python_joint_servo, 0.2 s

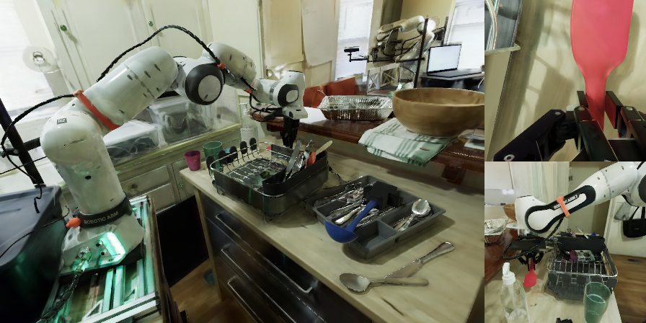R joints 9 62 13 -57 -7 117 72, 736 237 65, -6 8 -99, 80 59 0, 22. Camera 179 -651 515, 30 85 -43, 92 -38 -10
arm.servo_j([0.155, 1.080, 0.229, -1.002, -0.127, 2.041, 1.255])
arm.gripper.move(0.022)

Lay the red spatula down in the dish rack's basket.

arm.servo_j([0.134, 0.899, 0.244, -1.149, -0.118, 2.000, 1.235])
arm.gripper.move(0.000)
